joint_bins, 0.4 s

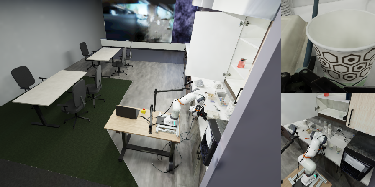R joints 3 44 30 -134 -143 102 -15, 554 234 58, 94 -10 -32, -14 -98 -11, 88. Camera -116 -1711 1646, -20 82 -54, 97 24 0

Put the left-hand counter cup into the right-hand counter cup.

128 128 128 128 127 127 127 235
